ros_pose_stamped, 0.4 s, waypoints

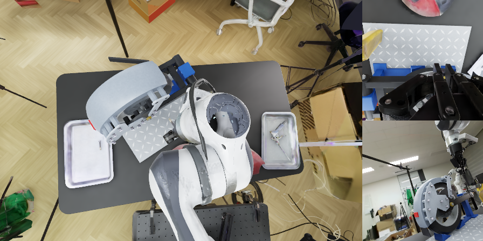R 521 64 332, 7 9 -99, -46 89 5, 13. Camera 461 135 904, 15 -15 -98, -13 -98 13
pose: {position: {x: 0.5207, y: 0.0642, z: 0.3317}, orientation: {x: -0.234, y: 0.970, z: 0.037, w: 0.044}}
gripper: {position: 0.0128}

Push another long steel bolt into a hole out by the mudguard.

pose: {position: {x: 0.5722, y: 0.0599, z: 0.3397}, orientation: {x: -0.226, y: 0.973, z: 0.010, w: 0.040}}
gripper: {position: 0.0000}
